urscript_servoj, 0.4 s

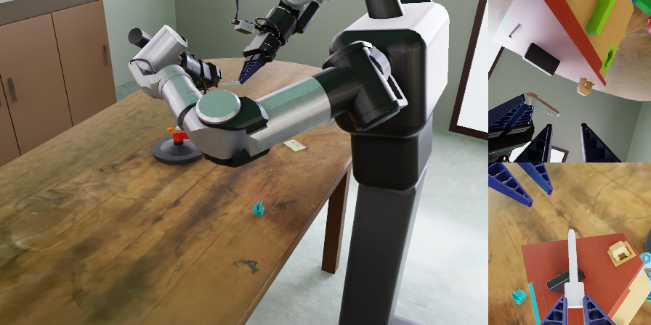R joints -102 -83 95 -114 30 -28 57, 393 -36 257, 22 82 -53, 80 -46 -38, 13. L joints -57 63 -28 -91 121 72 -62, 421 73 272, 2 -81 -59, 88 30 -37, 24. Camera -241 1130 788, 40 -76 -51, -88 -47 0
servoj([-1.7774, -1.4529, 1.6548, -1.9933, 0.5156, -0.4820, 0.9952]) # right
rq_move(223) # right
servoj([-0.9876, 1.1006, -0.4902, -1.5830, 2.1091, 1.2534, -1.0740]) # left
rq_move(197) # left

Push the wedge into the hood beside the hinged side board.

servoj([-1.8844, -1.4276, 1.7193, -1.9445, 0.7121, -0.5615, 0.9556]) # right
rq_move(255) # right
servoj([-1.1736, 1.0129, -0.5746, -1.4895, 1.9823, 1.3684, -0.9227]) # left
rq_move(195) # left
